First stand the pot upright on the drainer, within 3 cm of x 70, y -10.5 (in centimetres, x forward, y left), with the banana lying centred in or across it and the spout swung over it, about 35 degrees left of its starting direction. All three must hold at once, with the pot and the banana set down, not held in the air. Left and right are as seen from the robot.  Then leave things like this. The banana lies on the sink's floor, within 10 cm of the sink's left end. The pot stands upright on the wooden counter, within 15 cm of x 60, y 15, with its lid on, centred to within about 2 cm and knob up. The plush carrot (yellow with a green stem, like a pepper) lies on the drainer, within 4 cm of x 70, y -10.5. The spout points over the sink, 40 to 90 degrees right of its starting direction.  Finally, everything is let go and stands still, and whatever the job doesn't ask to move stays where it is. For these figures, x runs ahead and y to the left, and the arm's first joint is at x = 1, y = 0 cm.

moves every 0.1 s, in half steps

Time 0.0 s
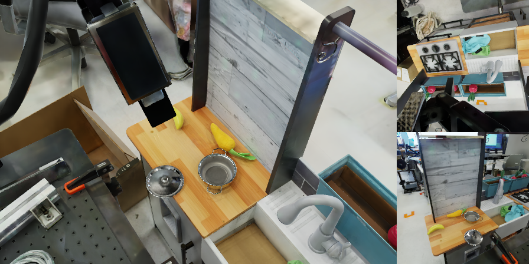C552 R488568310528595486464524590084e358515276

R513522506
R526546514502502498500
R553586526
R572620535501506496500
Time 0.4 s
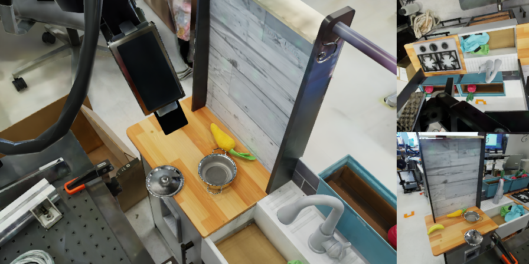C552 R492574312529595487464523591084e361514278

R587644539497508495493
R597656539491510493493
R602658537489510490490
R603658539489510490500
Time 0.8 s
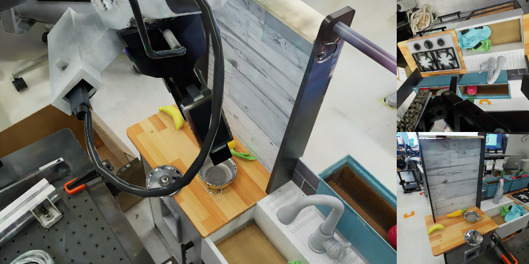C552 R504597318531594484469526591074e376508284

R603658541497508490492
R605658542505508491500
R607658544519510493493
R609658544527510494500
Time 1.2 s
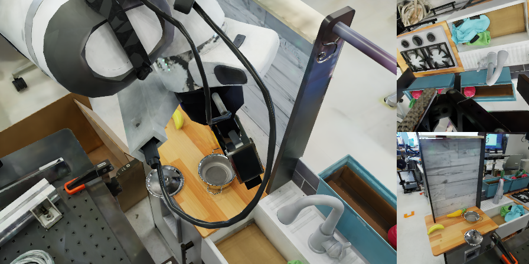C552 R516620325535593488473522594065e399505293

R612656547537510495492
R616656549545510496500
R618658550551510497500
R618660548553508498500
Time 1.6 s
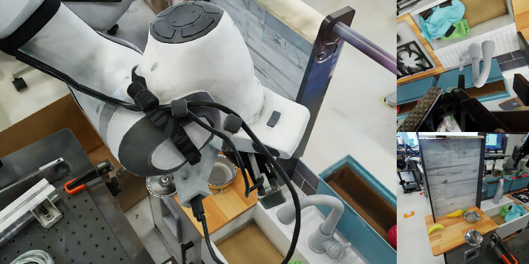C552 R529643331536593507478501598059e425511297

R618662550549506497500
R619660554545506496500
R610642552535506497500
R598626549525504498500
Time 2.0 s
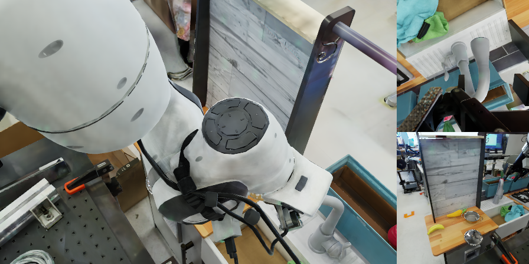C552 R541665337536590524482482597059e451527292

R582604544517502496500
R571586543511500496500
R558556515503494494490
R548536489497486492490
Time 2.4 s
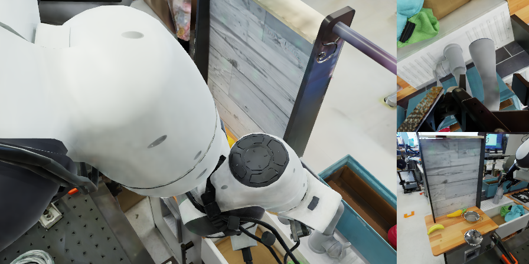C552 R548679341535589528481477595053e462540290

R542514462486468488493
R539502443478452485500
R538496435472442484500
R540494433470436485500
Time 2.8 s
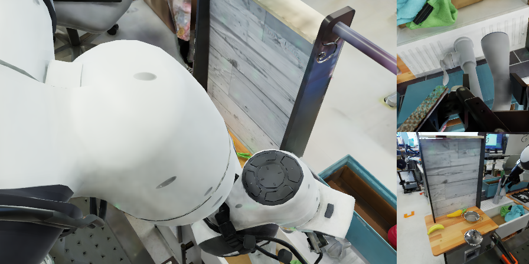C552 R552680334535589527460488591050e464542286

R547494440468434487500
R552494449469432487500
R554496461473436488500
R555498470478442487500
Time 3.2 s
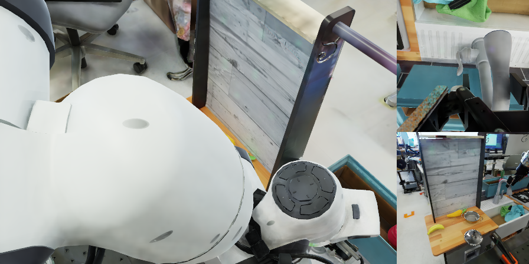C552 R557679326532591525434504575050e464544280

R543500482485460490500
R532502490491476493500
R518502499496486497500
R514500502496490499500
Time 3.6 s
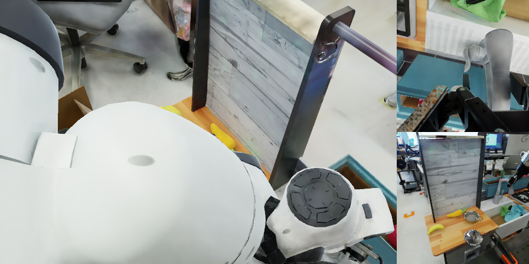C552 R561679325533591525426509566050e465546277

R512498500498492500500
R510498497
R509498495
R507500497
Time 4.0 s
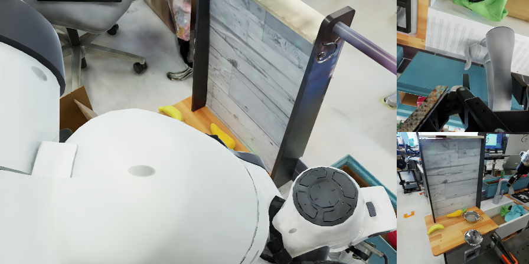C552 R562679325532591525424509564050e465546276

hold
hold
hold
hold
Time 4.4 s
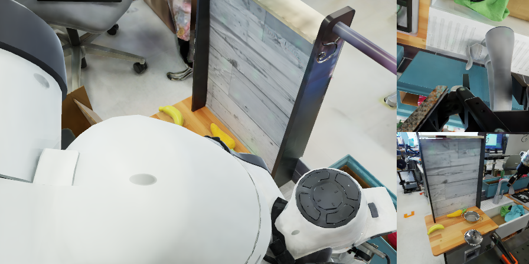C552 R562679325532591525424509564050e465547275

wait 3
R486476496
R473454494
R458438494500504500500
R445428492
R417438514497514504500
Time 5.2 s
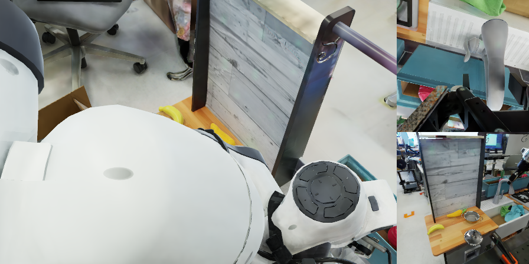C552 R561674326533591526423509564050e463544274

R395450539499524504500
R370470576503540508500
R356482600503554510500
R356490610502564514500
